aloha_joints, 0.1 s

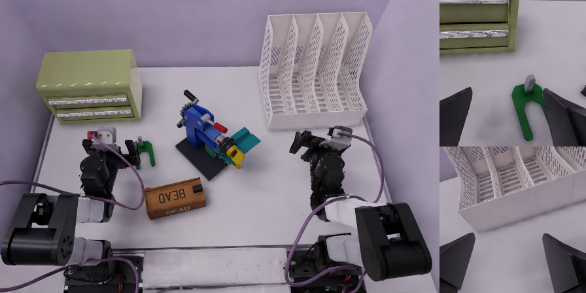R joints 6 72 10 58 15 14, 344 -304 129, 99 -15 -8, -16 -96 -21, 87. L joints -3 80 10 63 1 -3, 353 281 103, 99 -8 -14, -7 -100 6, 87. Camera -165 16 952, 51 -4 -86, -4 -100 2
[-0.051, 1.403, 0.179, 1.093, 0.019, -0.054, 1.00, 0.098, 1.258, 0.166, 1.008, 0.255, 0.242, 1.00]

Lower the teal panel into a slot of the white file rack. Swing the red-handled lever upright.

[-0.285, 1.173, 0.168, 0.929, -0.049, 0.270, 0.81, -0.028, 1.146, 0.132, 0.889, -0.141, 0.536, 0.87]
